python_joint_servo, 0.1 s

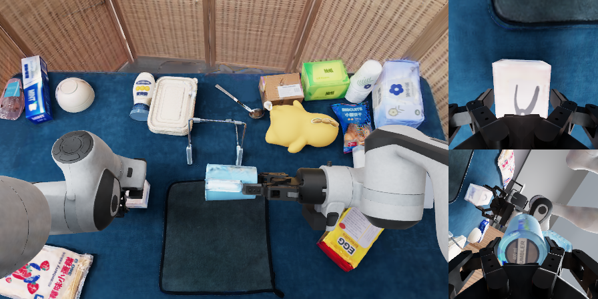R joints -19 13 12 -141 78 87 41, 408 -42 238, -8 100 0, -50 -4 86, 64. L joints -15 9 16 -154 -10 163 50, 406 269 35, -1 0 -100, -100 -8 1, 85. Camera 235 -4 841, 38 3 -93, 10 -99 1
right.servo_j([-0.340, 0.229, 0.216, -2.468, 1.366, 1.525, 0.712])
right.gripper.move(0.064)
left.servo_j([-0.267, 0.166, 0.275, -2.690, -0.175, 2.842, 0.881])
left.gripper.move(0.085)

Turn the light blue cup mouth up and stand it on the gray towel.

right.gripper.move(0.025)
left.servo_j([-0.291, 0.090, 0.316, -2.694, -0.089, 2.773, 0.817])
